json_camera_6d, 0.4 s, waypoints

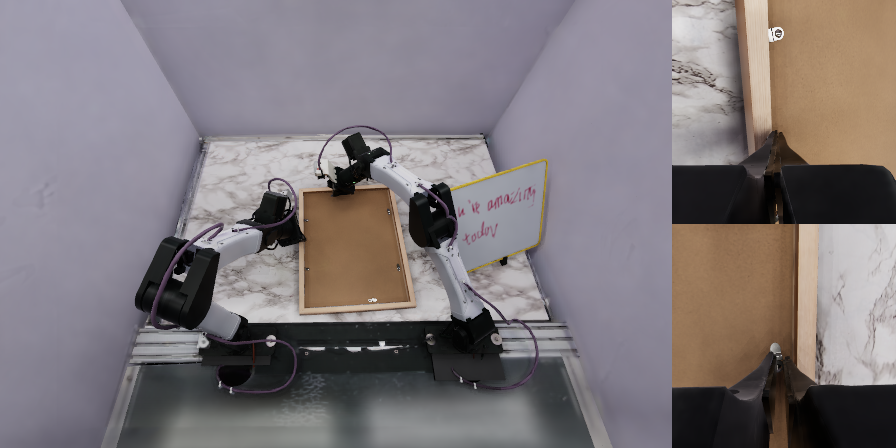R -6 -108 1007, -68 30 66, -6 -93 36, 8. L -106 40 917, 37 -6 93, 89 -28 -37, 0. Camera 853, 0 -49 -87
{"right": {"position": [-0.006, -0.108, 1.007], "rotation": [-0.727, -0.209, -0.654, -0.058, -0.930, 0.363], "gripper": 0.008}, "left": {"position": [-0.106, 0.040, 0.917], "rotation": [-0.280, -0.959, 0.053, 0.887, -0.279, -0.368], "gripper": 0.000}}

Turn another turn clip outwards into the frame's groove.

{"right": {"position": [-0.004, -0.108, 1.009], "rotation": [-0.697, -0.501, -0.513, 0.321, -0.857, 0.403], "gripper": 0.000}, "left": {"position": [-0.106, 0.040, 0.917], "rotation": [-0.280, -0.959, 0.053, 0.887, -0.279, -0.368], "gripper": 0.000}}
